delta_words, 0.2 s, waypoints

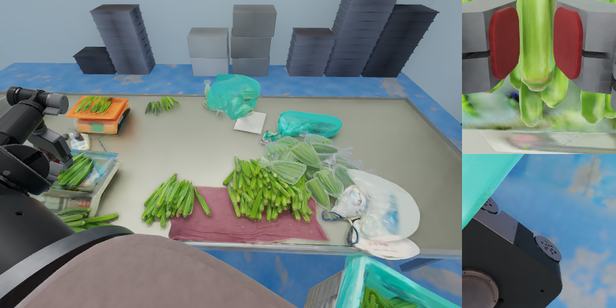R 559 796 -238, 0 100 0, 13 0 -99, 106. L -762 701 563, -35 93 14, 86 38 -35, 25. Base. Head 30 48. Camera 862, -1 74 67, 100 1 0

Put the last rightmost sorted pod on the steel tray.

R tipaway 0 close 1 L right 0 open 14 B500500500 E500500
